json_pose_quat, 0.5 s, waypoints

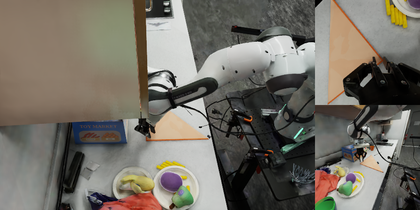R 671 -32 44, -13 17 -98, 76 65 1, 27. Camera 793 631 1064, -14 -61 -78, -98 21 1
{"arm": {"position": [0.671, -0.032, 0.044], "rotation": [0.096, -0.415, -0.903, -0.052], "gripper": 0.027}}

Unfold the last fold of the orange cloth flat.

{"arm": {"position": [0.674, -0.045, 0.037], "rotation": [0.093, -0.460, -0.882, -0.049]}}
